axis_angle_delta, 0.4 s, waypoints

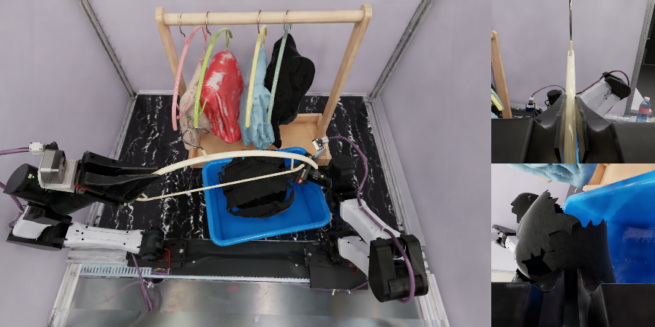R 231 -114 189, 49 86 -14, 35 -35 -87, 10. L 31 167 541, 17 -87 46, -98 -18 3, 11. Camera -194 -18 972, 50 3 -87, 3 -100 -1

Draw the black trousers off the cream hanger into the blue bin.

right position: -0.1 -0.3 -7.4; rotation: -0.71 0.62 -0.34 18.6; gripper: 0.0
left position: 6.7 -9.1 -0.4; rotation: -0.15 -0.01 0.99 23.5; gripper: 0.0
